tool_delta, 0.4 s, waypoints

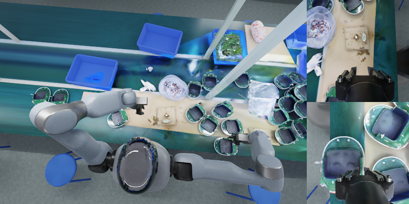R 632 1203 72, -13 99 4, 12 -3 99, 14. L -57 1003 256, 24 97 -1, -4 0 -100, 35. Camera 1262, 1 95 31, 100 -1 0

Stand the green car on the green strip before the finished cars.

R495501517499500500486 L500500500500500500502
